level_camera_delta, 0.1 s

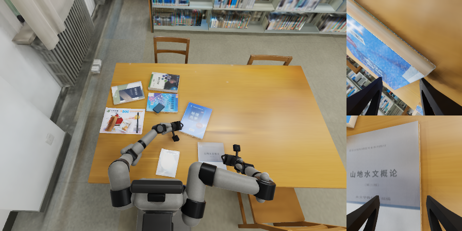R 389 1224 409, -27 79 55, 94 33 -2, 56. L 77 1255 669, 58 68 46, -79 61 10, 46. Camera 1287, 2 85 52, 100 -2 0

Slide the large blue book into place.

R500500500500500500499 L531503477498500499499
